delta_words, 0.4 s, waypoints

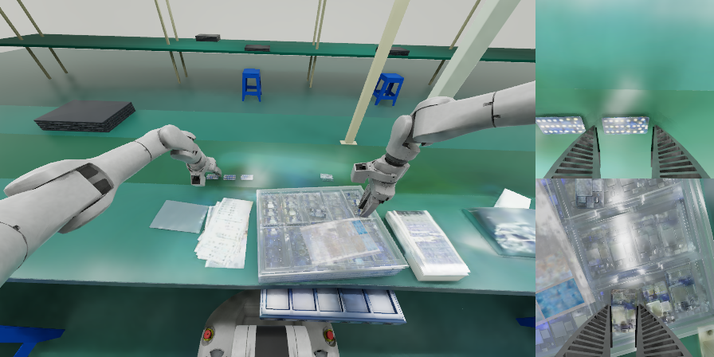R 372 565 419, 0 100 0, 22 0 98, 32. L -263 631 675, 1 85 53, -100 0 1, 70. Base. Camera 651, 1 69 72, 100 -2 0

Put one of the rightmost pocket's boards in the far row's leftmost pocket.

R left 10 up 24 near 2 ccw 1 close 7 L right 1 up 30 near 5 tipaway 0 open 1 B500500500
